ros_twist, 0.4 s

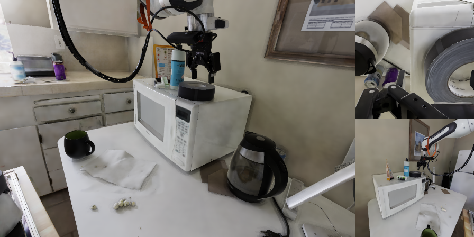R 628 -160 388, 19 -7 -98, 22 98 -3, 89. Camera 65 -519 502, 71 59 -38, 66 -75 8

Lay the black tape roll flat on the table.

twist: {linear: {x: 0.030, y: -0.005, z: -0.007}, angular: {x: 0.01, y: 0.02, z: -0.01}}
gripper: {position: 0.089}
